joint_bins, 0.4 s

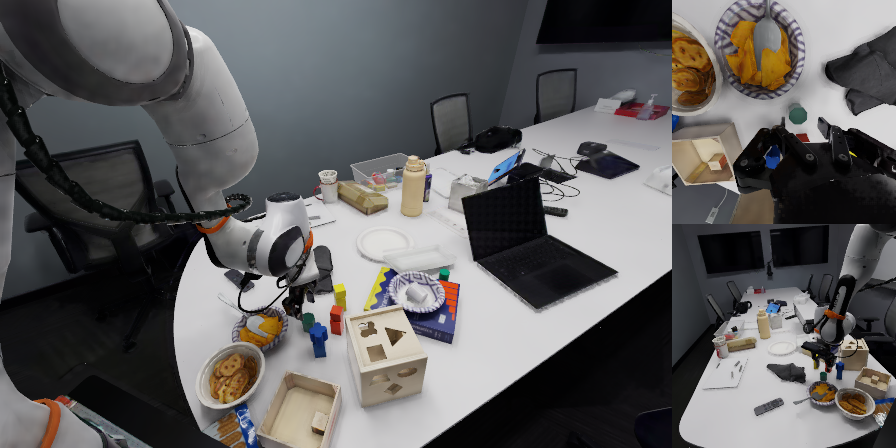R joints -16 29 6 -139 -14 168 93, 466 -68 76, 0 0 -100, 100 -3 0, 60. Camera 33 -380 683, 76 35 -55, 38 -92 -7

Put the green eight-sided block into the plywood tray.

132 140 124 133 126 135 130 176
